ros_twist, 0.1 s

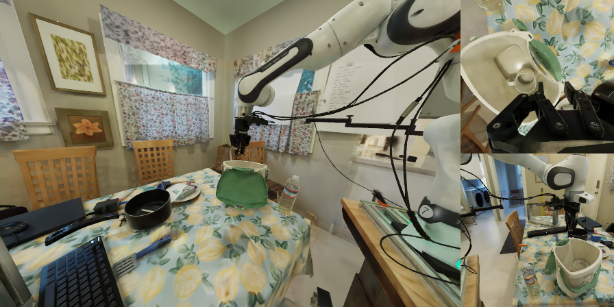R 664 -83 312, 1 8 -100, 38 92 8, 40. Camera 449 524 477, 39 -88 -26, -91 -41 4

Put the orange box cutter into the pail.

twist: {linear: {x: -0.041, y: 0.153, z: -0.022}, angular: {x: 0.14, y: -0.25, z: 1.14}}
gripper: {position: 0.040}
